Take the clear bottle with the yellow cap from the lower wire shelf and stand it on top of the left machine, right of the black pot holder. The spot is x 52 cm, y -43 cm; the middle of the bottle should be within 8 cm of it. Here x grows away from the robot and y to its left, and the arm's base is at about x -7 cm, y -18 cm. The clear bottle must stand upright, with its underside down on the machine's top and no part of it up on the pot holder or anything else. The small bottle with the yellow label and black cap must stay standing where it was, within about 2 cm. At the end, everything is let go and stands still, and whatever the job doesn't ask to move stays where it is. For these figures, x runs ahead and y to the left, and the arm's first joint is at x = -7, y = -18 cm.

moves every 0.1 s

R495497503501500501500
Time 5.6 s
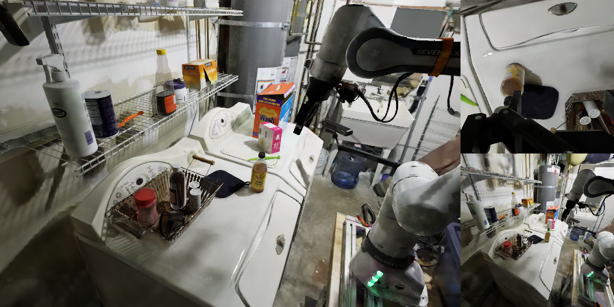C530 R558577423485598509444499417084e668527353

R490494505501500502500
R477486512503499504500
R465478518505498506500
R448468527507498509500
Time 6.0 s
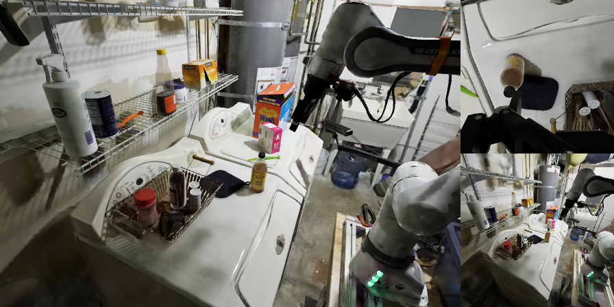C530 R554574426480597512444499417084e666525354

R435460532508497511500
R424456537509497512500
R417454540509497512500
R413455542509497512500
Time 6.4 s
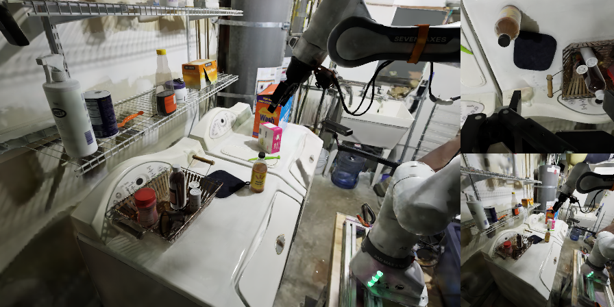C530 R534563436467592521446500416084e657520360

R412455543509497513500
R411456543509497513500
R411457543509497514500
R411458543509497514500
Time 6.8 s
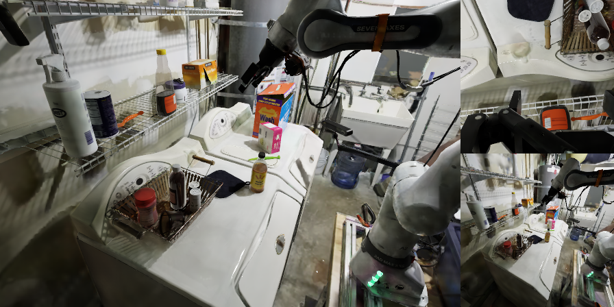C530 R510552448454584529447500415084e642514369

R410459543509497514500
R409462543509497514500
R408463543509497515500
R409466543509498515500
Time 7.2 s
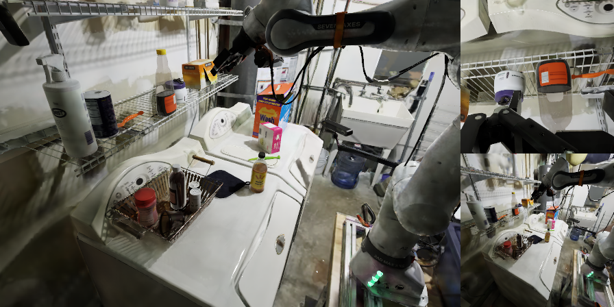C530 R486542460442573537448501415084e625513378

R410468542508498515500
R420473538507498513500
R428475533506498512500
R444479524505498509500
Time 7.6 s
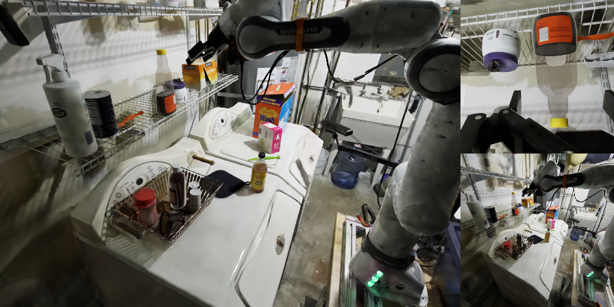C530 R466537471434563541448501415084e609516386

R457481517504498507500
R472484509502498505500
R483485504501498504500
R489487500501498503500
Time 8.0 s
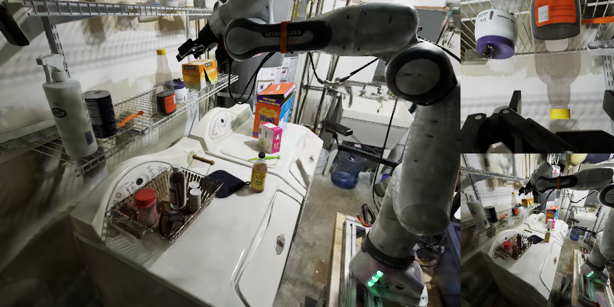C530 R458536475432560542448501415084e602518390

R493488499500498502500
R493490498
R493492498
R494494499
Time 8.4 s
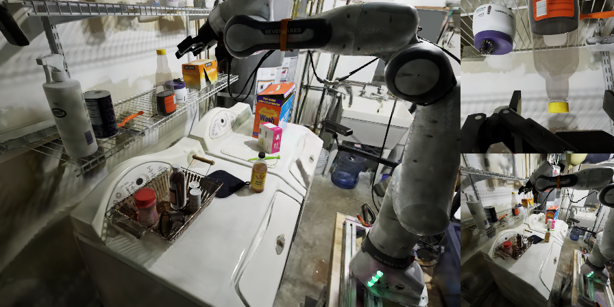C530 R458533474431558542448500414084e601519390

R495497499
R497500500
hold
hold
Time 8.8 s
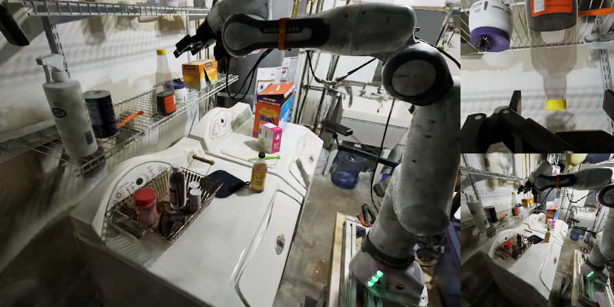C530 R456533474430558541449500414084e600519390

hold
R502500499
R502500499
R502500499
